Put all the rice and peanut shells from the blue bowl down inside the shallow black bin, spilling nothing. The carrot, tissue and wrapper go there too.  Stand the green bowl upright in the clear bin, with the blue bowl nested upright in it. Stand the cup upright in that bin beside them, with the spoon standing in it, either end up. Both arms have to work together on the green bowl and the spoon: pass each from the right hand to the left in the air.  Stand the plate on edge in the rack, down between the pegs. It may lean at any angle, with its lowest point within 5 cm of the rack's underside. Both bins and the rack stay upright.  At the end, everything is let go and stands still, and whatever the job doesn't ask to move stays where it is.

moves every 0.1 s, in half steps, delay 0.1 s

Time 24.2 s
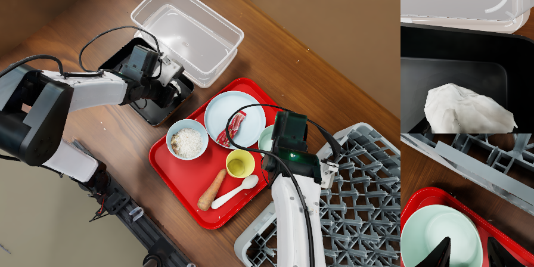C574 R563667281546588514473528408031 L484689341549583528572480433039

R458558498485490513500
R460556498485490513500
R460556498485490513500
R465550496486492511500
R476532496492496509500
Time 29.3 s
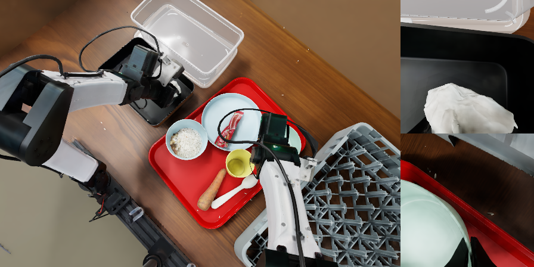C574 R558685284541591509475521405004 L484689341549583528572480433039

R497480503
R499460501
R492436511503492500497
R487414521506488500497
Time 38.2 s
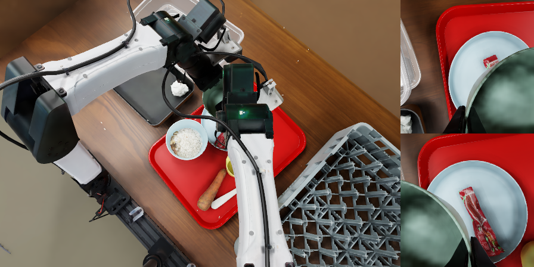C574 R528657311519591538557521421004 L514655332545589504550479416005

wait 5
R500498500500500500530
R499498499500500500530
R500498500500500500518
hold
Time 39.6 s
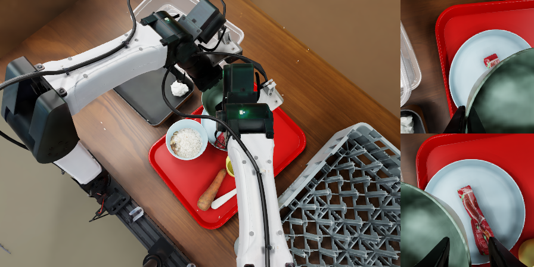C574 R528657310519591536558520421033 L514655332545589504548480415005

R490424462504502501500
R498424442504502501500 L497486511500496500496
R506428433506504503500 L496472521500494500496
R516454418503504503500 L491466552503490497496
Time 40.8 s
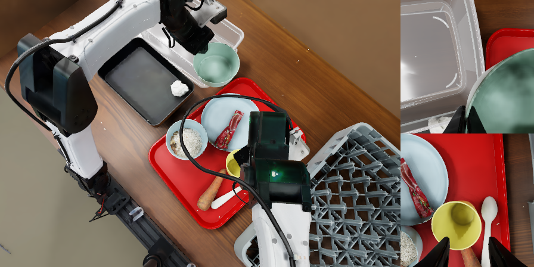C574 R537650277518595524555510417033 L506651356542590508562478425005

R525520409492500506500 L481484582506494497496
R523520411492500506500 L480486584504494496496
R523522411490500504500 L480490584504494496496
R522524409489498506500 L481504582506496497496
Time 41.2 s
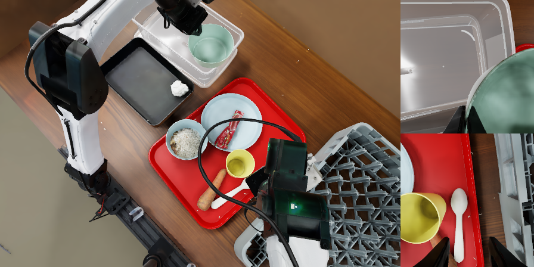C574 R542652263517597519553507416033 L502650369542590511567478429005

R520526408489498506500 L482516575506496497496
R520526408489498506500 L486536560
R519526406487498507500 L489552548503498497496
R513524423489498506500 L496562535
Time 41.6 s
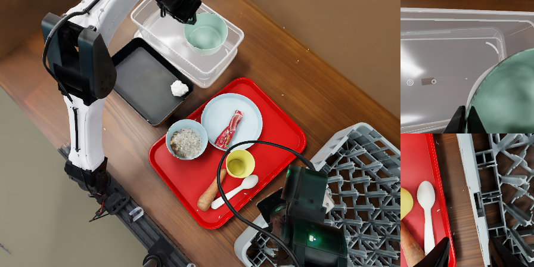C574 R547655250517598513552503414033 L499655380541590513570478432005

R506520442492496506500 L496574518
R497516463494496506500 L493588501
R493514473497496506500 L493588496
R490512482 L493568496
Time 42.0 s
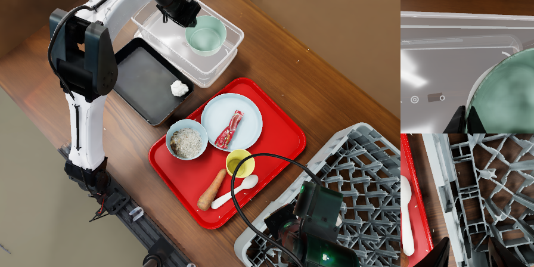C574 R550656243516598510552500415033 L499665384543589516571478432005

R490512482 L494556497
R491512483 L496546499
R491512483 L494546497
R493508490 L493544496
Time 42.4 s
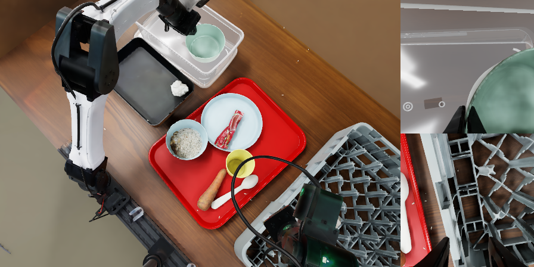C574 R550656242515598509553500415033 L499673384542589516571478433005

R496504496 L494538497
R497502497 L493530499
L494528500
L494530500
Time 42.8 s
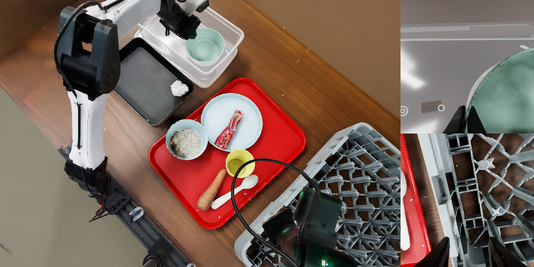C574 R549657241513599509553501415033 L499677384542589515571478433005

L494532497
L493532496
L494526497
L493518499
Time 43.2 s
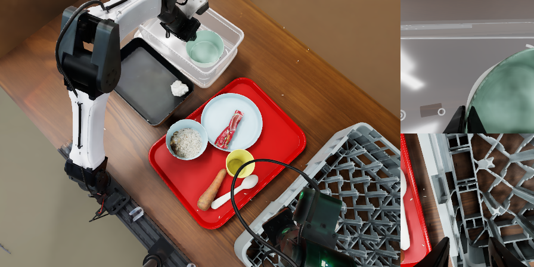C574 R549657241513599509553501415033 L499680384542589515571478433005

L493516499
L494514500
L496514499
L496514499
L494512497
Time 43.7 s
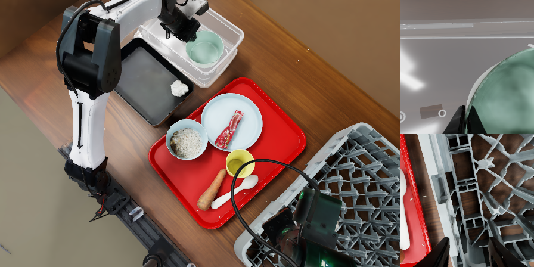C574 R549657241513599509553501415033 L499680384542589515570478432005

L496508499
hold
hold
hold
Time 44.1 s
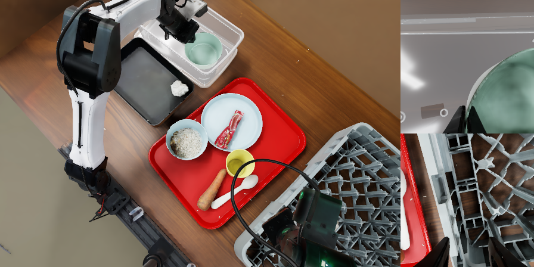C574 R549657241513599509553501415033 L498682384542589514570478432005

hold
L500500500500500500520
L500500500500500500520
L500500500500500500514
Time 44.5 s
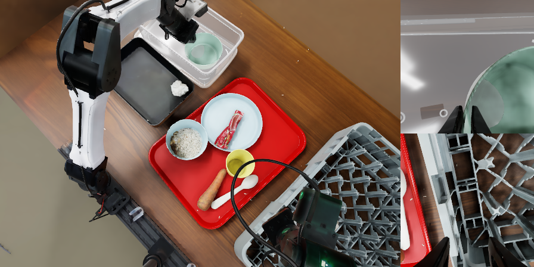C574 R549657241513599509553501415033 L498682384543589514569478432016

hold
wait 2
L500480500
L500462500
L500434500
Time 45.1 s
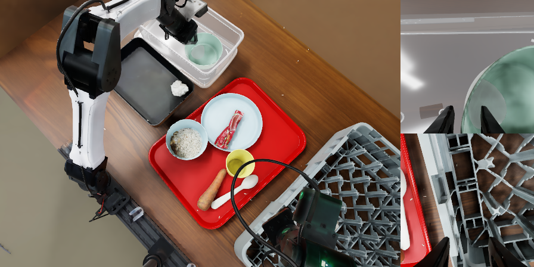C574 R549657241513599509553501415033 L498682383542590513570477432023

L506404511507500499500
L509384511513502496500
L509374506516502496500
L505376483515506493500
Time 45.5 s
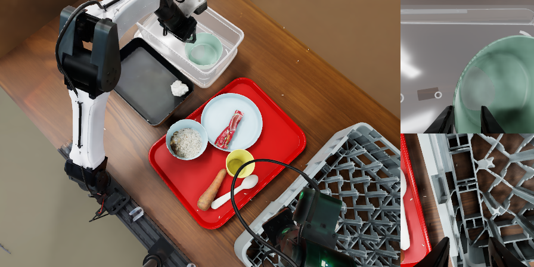C574 R549657241513599509553501415033 L497677381540591508570475433023

L508374469520510491500
L509390448518516493500
L505418424511518494500
L505448412508520494500
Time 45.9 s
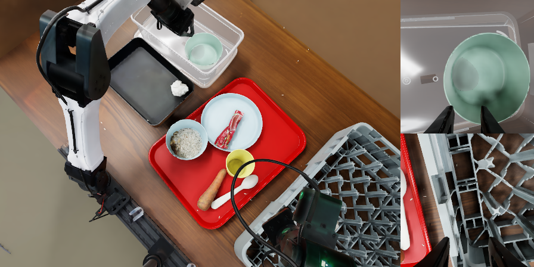C574 R549657241513599509553501415033 L496664378542590511568477431023

L509462408508522494500
L512462411510524493500
L512458411510524493500
L510458412510522493500
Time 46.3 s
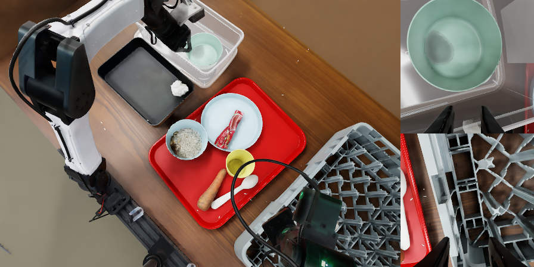C574 R549657241513599509553501415033 L494663362543590507561476424023

L510460412510522493500
L509464414510522493500
L509466414511522491500
L509468414511522491500
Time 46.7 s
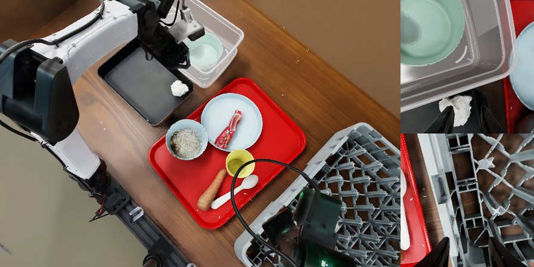C574 R549657241513599509553501415033 L493661348545589503553476419023

L508468412510522493500
L508470412508522491500
L508472412508522491500
L505478412508522491500
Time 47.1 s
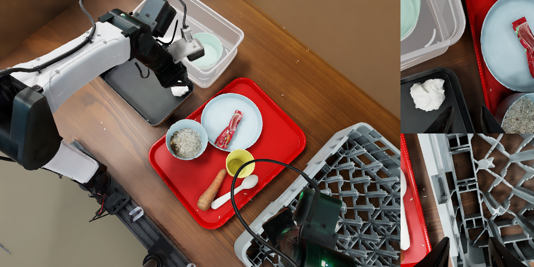C574 R549657241513599509553501415033 L493660335547588500544477413023

L505484412508524491500
L505500421507524493500
L506512431507524493500
L507510450506520494500
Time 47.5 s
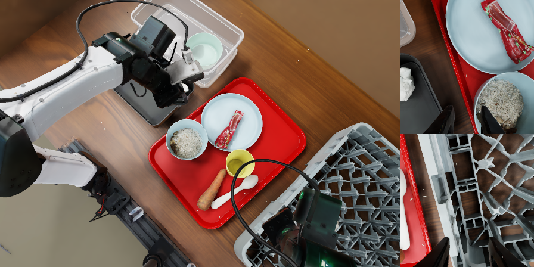C574 R549657241513599509553501415033 L492661322549587497534477409023

L505512466506518494500
L508512483507516493500
L507514484507514493500
L507512484506512494500
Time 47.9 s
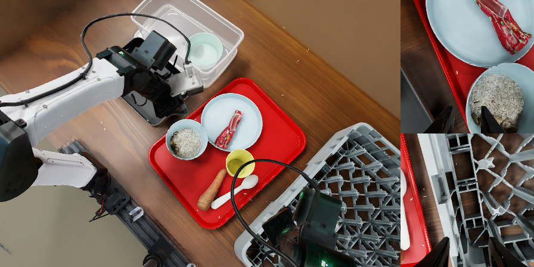C574 R549657241513599509553501415033 L492666318549587494528478406023

L506510486503512497500
L507506487503510497500
L507506490503508497500
L506512489500508497500
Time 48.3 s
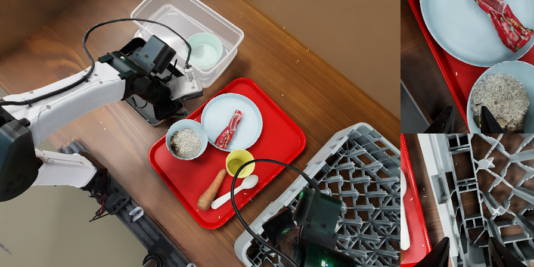C574 R549657241513599509553501415033 L492669317550586494524480405023

L506514489500508497500
L506512489500508497500
L506504491501506499500
L506498491
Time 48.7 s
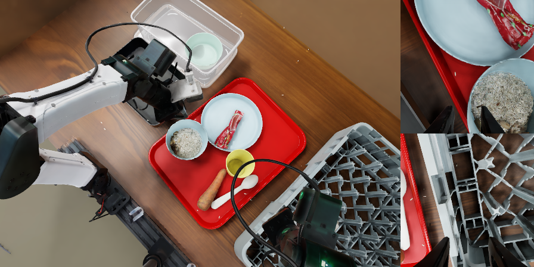C574 R549657241513599509553501415033 L492671317551586493522480405023

L506496494
L506496494
L506496494
L506496494
L504496496
L503496497
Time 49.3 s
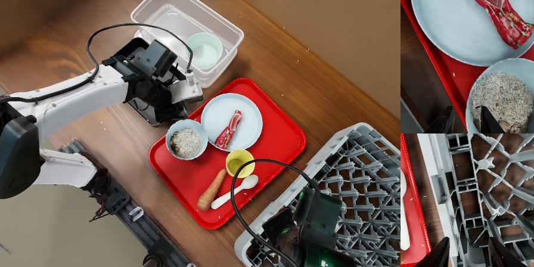C574 R549657241513599509553501415033 L493672316551586493521480404023

L501498499
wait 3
L501512496
L501526493499502499500
L498534490
